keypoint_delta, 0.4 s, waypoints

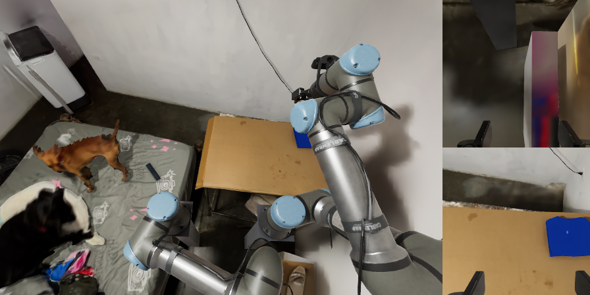R 342 552 561, 4 88 47, 100 -1 -5, 88. L 268 1398 -84, 5 96 27, 98 1 -21, 69. Camera 1874, 1 85 53, 100 -1 0

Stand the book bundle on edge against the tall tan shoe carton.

L493485499496499501506499500
